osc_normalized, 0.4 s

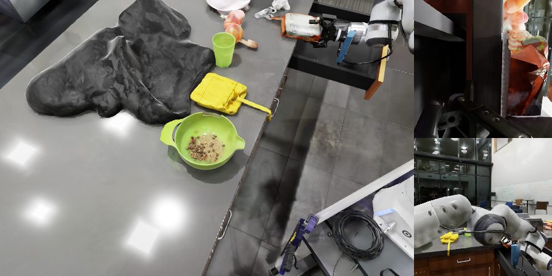R 746 -214 9, 63 78 -8, 6 6 100, 84. Camera 55 621 763, 46 -23 -86, -46 -89 -1

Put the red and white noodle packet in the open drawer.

[0.002, -0.003, 0.003, 0.000, 0.000, 0.000, -0.98]
